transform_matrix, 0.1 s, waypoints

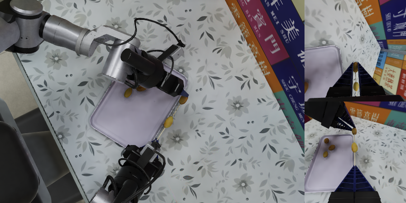R 340 -134 93, 65 38 -66, 50 -87 -1, 2. L 485 -42 99, 48 -53 -70, 35 -61 71, 16. Camera 352 -67 1307, 3 4 -100, 89 -45 1
right matrix: 0.574 0.497 0.651 0.340 0.324 -0.867 0.378 -0.134 0.752 -0.006 -0.659 0.093; gripper: 0.002
left matrix: 0.801 0.351 0.485 0.485 0.588 -0.614 -0.526 -0.042 0.113 0.707 -0.699 0.099; gripper: 0.016

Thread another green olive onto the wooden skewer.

right matrix: 0.568 0.495 0.658 0.340 0.319 -0.869 0.378 -0.134 0.759 -0.005 -0.651 0.094; gripper: 0.000
left matrix: 0.807 0.355 0.472 0.489 0.582 -0.617 -0.530 -0.041 0.103 0.702 -0.704 0.102; gripper: 0.014
